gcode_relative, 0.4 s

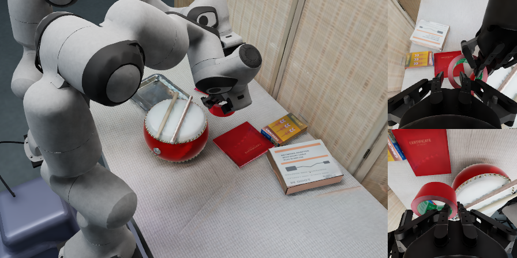R 475 -33 203, 0 47 -88, -100 -1 0, 16. L 556 -14 217, 1 -47 -88, -100 0 -1, 40. Camera -10 -750 1006, 34 59 -73, 87 -49 1

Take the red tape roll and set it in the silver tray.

T1 G91 G1 X0.0 Y0.0 Z0.0 A0.0 B0.0 C0.0 S0.0
T2 G91 G1 X-0.2 Y-2.2 Z-3.4 A0.0 B0.0 C0.0 S40.3
